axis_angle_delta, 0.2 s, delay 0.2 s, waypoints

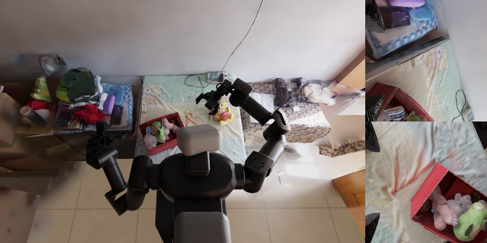R 486 -67 242, 0 40 -92, 55 76 33, 92. L 374 448 222, 75 -29 -59, -38 -92 -3, 92. Camera -187 48 1382, 46 1 -89, 0 -100 -1

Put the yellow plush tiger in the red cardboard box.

right position: 4.4 -0.1 -0.8; rotation: -0.02 -0.99 0.10 10.7
